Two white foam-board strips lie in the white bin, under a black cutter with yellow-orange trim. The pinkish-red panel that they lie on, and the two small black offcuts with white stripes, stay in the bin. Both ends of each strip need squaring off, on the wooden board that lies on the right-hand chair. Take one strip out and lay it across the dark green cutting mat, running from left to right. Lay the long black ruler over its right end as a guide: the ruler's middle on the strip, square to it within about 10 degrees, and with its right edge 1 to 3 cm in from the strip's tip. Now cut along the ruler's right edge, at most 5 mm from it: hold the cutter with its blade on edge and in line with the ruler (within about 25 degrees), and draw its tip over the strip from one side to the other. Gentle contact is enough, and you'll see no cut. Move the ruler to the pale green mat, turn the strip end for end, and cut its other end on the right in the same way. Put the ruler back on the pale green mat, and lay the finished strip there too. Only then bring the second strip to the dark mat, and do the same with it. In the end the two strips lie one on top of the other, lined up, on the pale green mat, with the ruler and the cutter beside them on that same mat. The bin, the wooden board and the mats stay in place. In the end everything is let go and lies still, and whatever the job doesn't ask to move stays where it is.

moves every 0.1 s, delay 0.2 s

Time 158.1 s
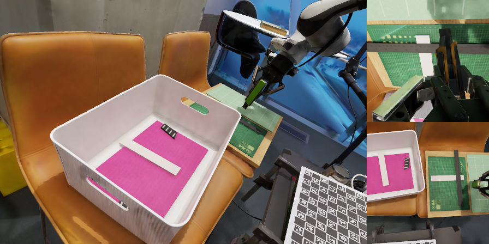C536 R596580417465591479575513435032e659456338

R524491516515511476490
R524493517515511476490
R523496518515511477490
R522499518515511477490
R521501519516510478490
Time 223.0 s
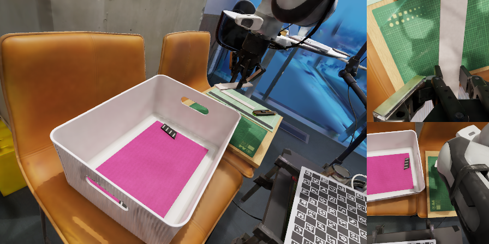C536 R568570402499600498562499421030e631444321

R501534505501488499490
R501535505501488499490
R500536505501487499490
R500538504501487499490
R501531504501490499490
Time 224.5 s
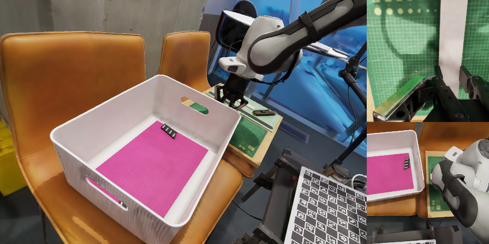C536 R568602402498600496581500442030e627462334

R502510503
R503508504502498499490
R503505504502498499490
R503502504502499498490
R503500503502499498490
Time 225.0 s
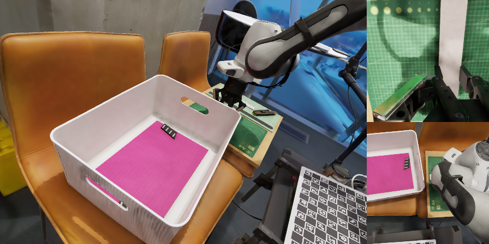C536 R568605402498600496581500442030e627464335

R503500503502499498490
R503500502
R503500501
R502500501
hold
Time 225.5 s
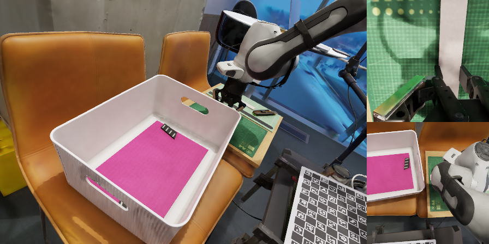C536 R568605403499600497582500443030e627464335

hold
hold
hold
hold
R500500499500500500514
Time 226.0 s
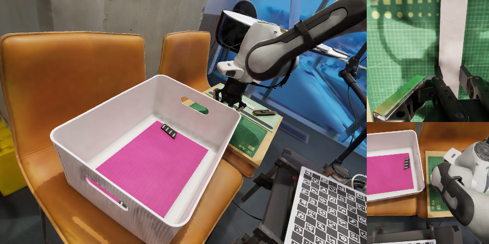C536 R569605403499600498582500442030e627464335

R500500499500499500511
R500500499500499500511
R500500499500500500506
hold
hold
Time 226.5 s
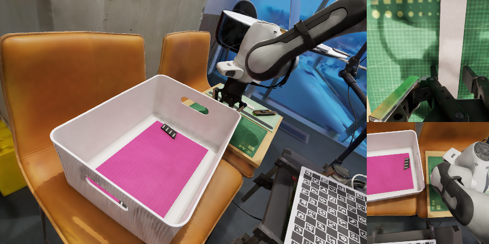C536 R568605403499600498582500442041e627464335

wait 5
R502490501500504500500
R503480502500508500500
R506473504500515500500
R509469505499521500500
R514472505498525500500
R518476504497526499500
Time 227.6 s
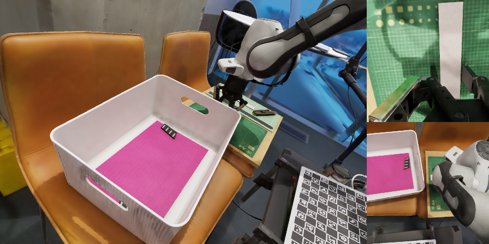C536 R569602406499600500577501436041e627463334

R520482505497527499500
R521486505496527499500
R521489506496527499500
R521491507496527499500
R520491509496528499500
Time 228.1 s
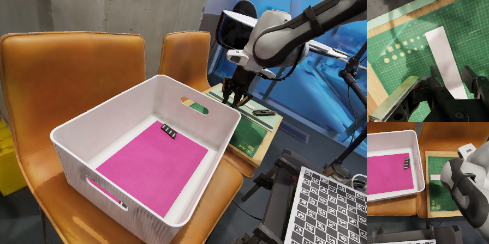C536 R575597411498600501552502415041e628460333

R519492511496528500500
R518492513496528500500
R518493514497527500500
R517495514497527500500
R516496514496527500500
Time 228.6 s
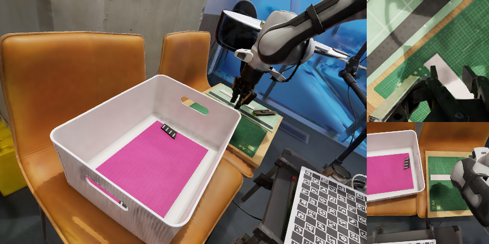C536 R584595417499600501520501402041e629459333

R515498515496527500500
R515500516496527500500
R514503516497527500500
R513505516497528500500
R512507515496528501500
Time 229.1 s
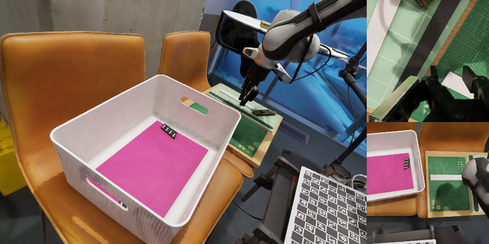C536 R592594423500600501486501401041e630460334

R510509515496527501500
R505508511496519501500
R501511507497516501500
R498513504497514501500
R497514503497513501500
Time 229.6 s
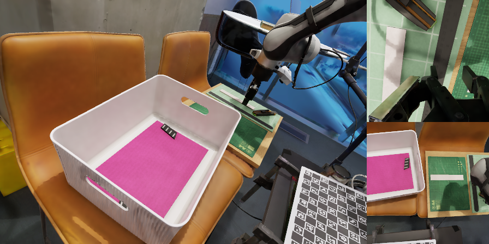C536 R598596429500600501457501410041e630463336

R496513503497512501500
R496510503497508501500
R495510503498505501500
R495510502498503501500
R495511502498503501500
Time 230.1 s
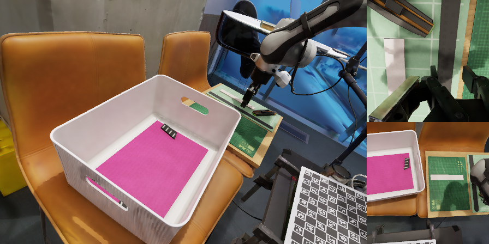C536 R599600429500600500445500416041e629466337

R495510502498502501500
R494508502
R494506502
R494504502
R494502502
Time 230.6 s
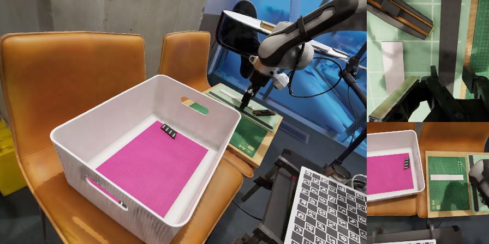C536 R600602429501600499444500417041e629468338

R495502502
R496502502
R498502500
hold
hold
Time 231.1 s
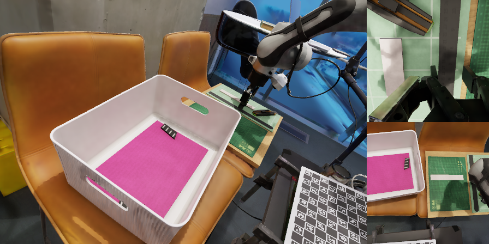C536 R598603430500600499443499418041e628469338

hold
hold
hold
hold
hold
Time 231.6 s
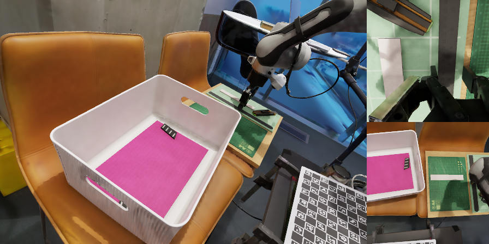C536 R598603430500600498442498418041e628470338

R500503500
R499507500
R499511501
R498514501
R498514502
R498514503
R498510504
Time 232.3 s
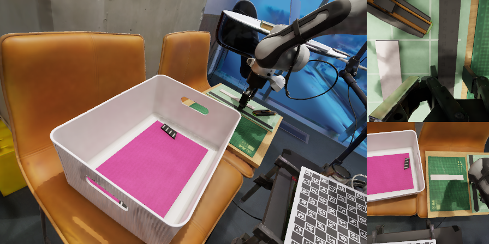C536 R598606429500600497443498418041e628471339

R498506504
R498506504
R498506504
R498506504501499501460
R498506504501499501460
R497506503501499501461
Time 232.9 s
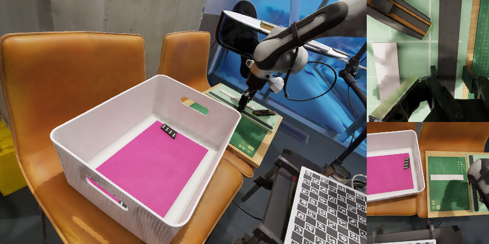C536 R598607429500600497443498418040e628472339

R496507500501500501471
R496507500501500501474
R496507500501500501474
R496507500501500501474
R496507500
R496507500
R496507500
R496507500
R495496499
R494486498
R481475488
R469465478
R461466470
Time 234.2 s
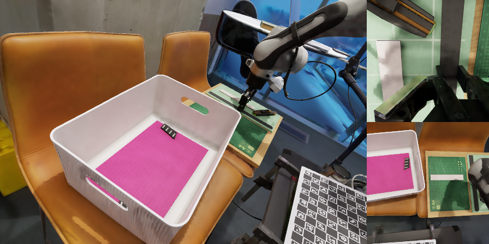C536 R598606430500600497443498418026e627472339

R461472463
R468480461499503500490
R483485469499503500490
R490491474500503500490
R494494479500504500490
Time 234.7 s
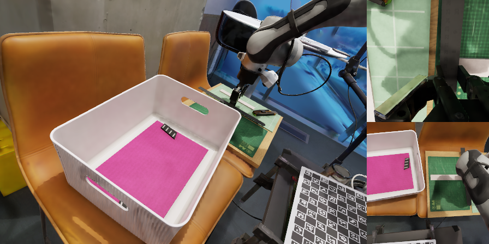C536 R583601423499600498445498416026e622468335

R494495481501504500490
R493495483501503500490
R495496486501503500490
R498497489
R501499492501503500490
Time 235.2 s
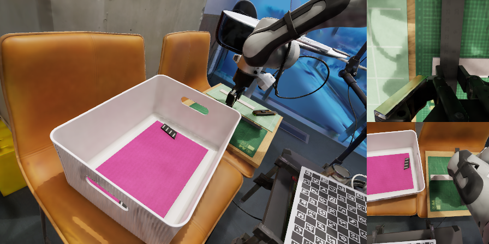C536 R579603418499600497445497417026e620468333

R503500494501503500490
R503502495501503500490
R502503495501503500490
R502500496501503500490
R501498497501503501490
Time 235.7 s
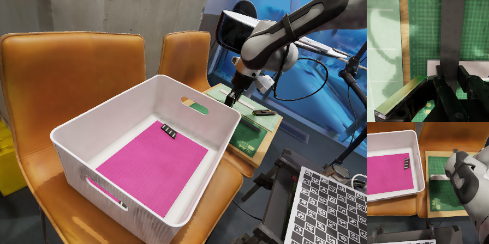C536 R578605416500600497445497417026e619468333

R501498497
R501498496
R501498496
R501498496
R501498496
R502498496
R502498496
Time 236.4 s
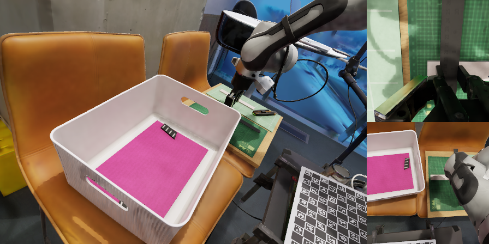C536 R578605416499600498443498418026e619468333

R502498496
R502498496
R502498496
R501498497
R501498498
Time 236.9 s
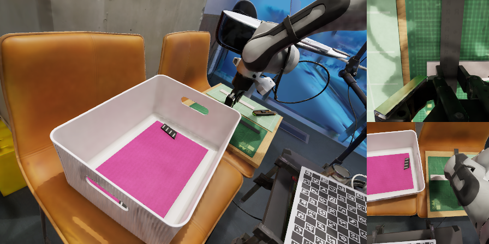C536 R578605416498600498442498418026e620467333

R501498500
R501498500
R501498501
R501498501
R501498501
R501498501
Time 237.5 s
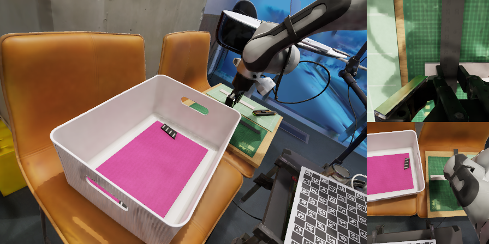C536 R578605415498600498442497418026e620467332

R501498501
R500498502
R500498502
R500499502
R500499502
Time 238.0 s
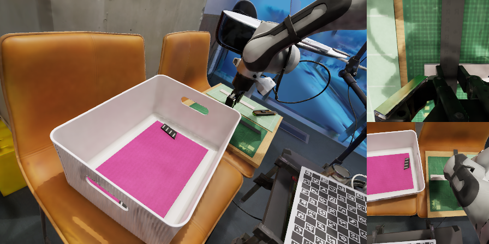C536 R578605415499600497443497418026e620467332

hold
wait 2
R500500502500500499515
R500500501500500499515
R500500501500500500515
R499501501501500500509
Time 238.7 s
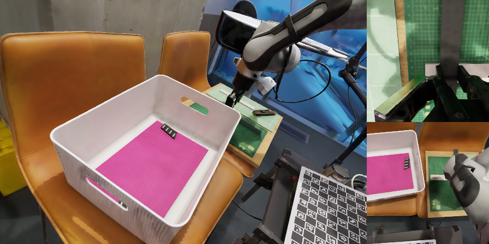C536 R579605415499600498442497418029e620467332

hold
hold
hold
hold
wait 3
R500499501500499500500
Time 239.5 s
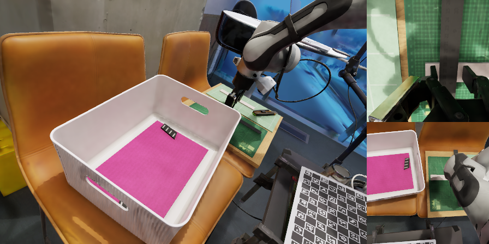C536 R579604415499600498443498418041e620466332

R500496501
R504488502500495496500
R508480503500492493500
R515474505498487488500
R521470506497483485500
R529470509497481484500
R534473511497479483500
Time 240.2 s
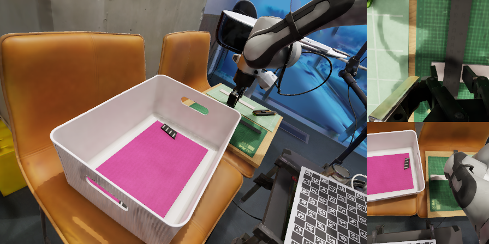C536 R581600417507600499449503414041e619465331

R540477512496479483500
R544481513496479483500
R532487509496484488500
R533489509496485488515
R536490510495484487515
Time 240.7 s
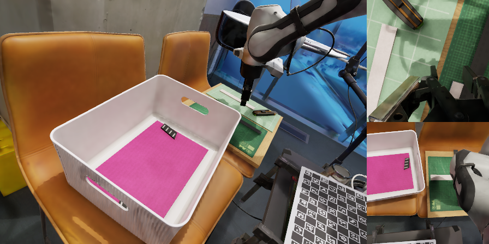C536 R595592422528596502471511405041e618463329

R530492508496486489513
R533494510496485488500
R536496512496483486500
R530499509496486488500
R534503509496485487500
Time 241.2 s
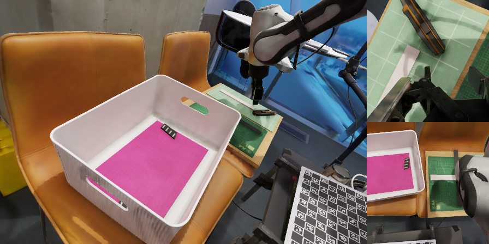C536 R607588426542591507489512401056e618463329

R538505510495483486500
R529505506496486489500
R530508507496485488500
R529510509496483487500
R522510507497486490500
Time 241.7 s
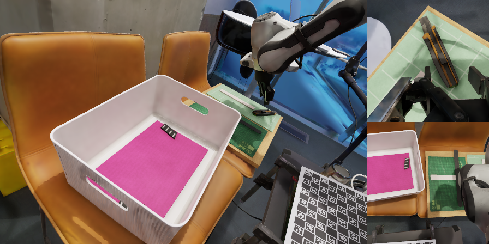C536 R620588431555583513507510401056e617465330

R521514507497485489500
R519515506496485489500
R515513505496487491500
R513515504496487492500
R511515504497488492500
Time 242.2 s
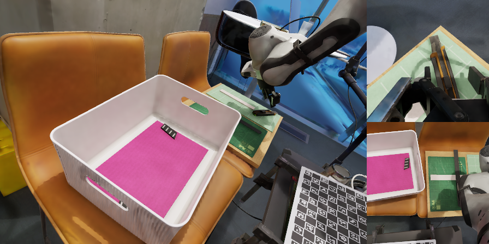C536 R629590434564574521524506403056e615469330

R509514503497489493500
R506514502497491494500
R504514501497492496500
R504513501497492496500
R503513501497493497500
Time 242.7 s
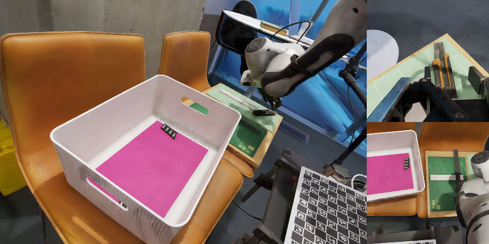C536 R633594435569568527535502406056e613473330

R503513501498494498500
R502512500498496499500
R501510500498497499500
R501508499498498500500
R500506500
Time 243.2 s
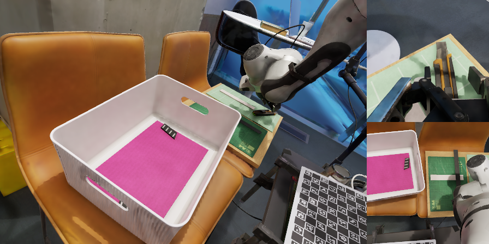C536 R633597436570565530540500408056e611475330

R500505501
R500505501
R499505501
R500505501
R500504500
R500503500
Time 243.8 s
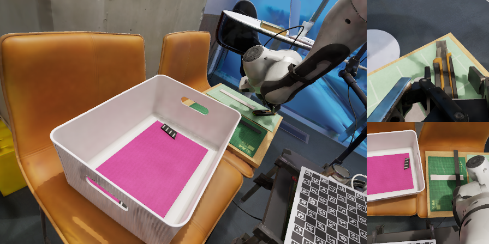C536 R633598436569565530541500409056e611476330

hold
hold
hold
hold
hold
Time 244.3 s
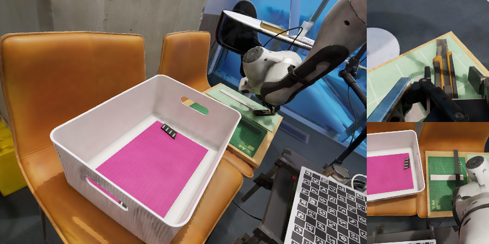C536 R634599436569565531542499409056e611476330

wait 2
R499504501
R499508502
R499511502
R499514502
R498515502
R498515502
R498514502
R498514502
R498510502
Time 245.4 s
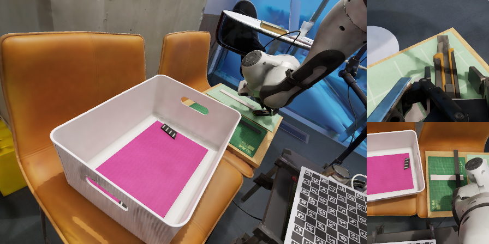C536 R634603436569566531542498409056e611479331

R498508502
R498505501
R498504501
R498503501501501501460
R498503500501501501460
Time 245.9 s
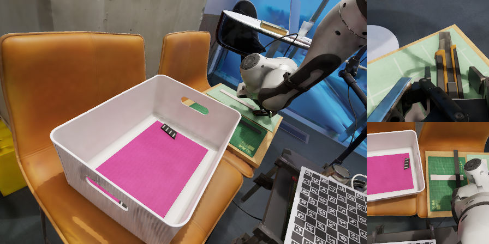C536 R634605436569565531543497410056e611481332

R498503500501501501460
R499503500501501501460
R499502500500501500465
R500502500500501500468
R500502499500501500468
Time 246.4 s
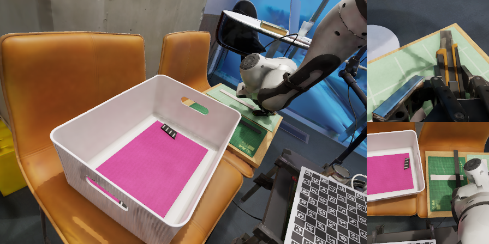C536 R634605437569566531543498410032e611481332

R499502499500501500468
R499501499
R499501499
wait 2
R499498499
R499495499
R497486499498498504490
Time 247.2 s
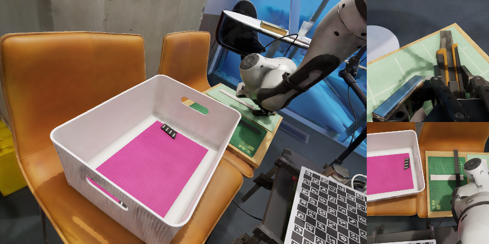C536 R634605437569566531542498409032e611481332

R496478498496497507490
R490468497492494513490
R487458494489492517490
R484452489486490521490
R481450484485489523490
R476453479485488524490
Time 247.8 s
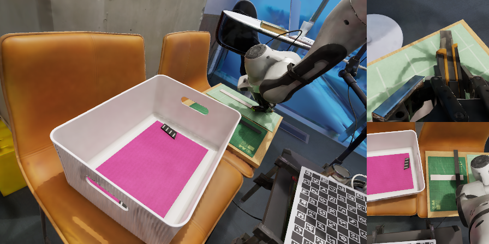C536 R629601439561574529545499411032e616475333

R473457476485488523490
R469462474485487523490
R466466473485486523490
R464470474486486522490
R464473474487486522490
